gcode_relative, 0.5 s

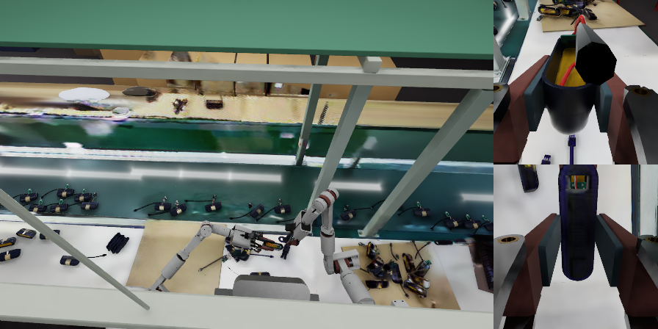R 383 -119 229, 3 20 -98, 100 -8 1, 26. L 391 -46 138, -8 -94 -34, -100 9 -1, 28. Camera -102 39 1289, 65 4 -76, 6 -100 0

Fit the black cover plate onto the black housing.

T1 G91 G1 X1.1 Y46.3 Z-30.7 A0.0 B-18.1 C-4.7 S0.0
T2 G91 G1 X0.0 Y0.0 Z0.0 A0.0 B0.0 C0.0 S0.0
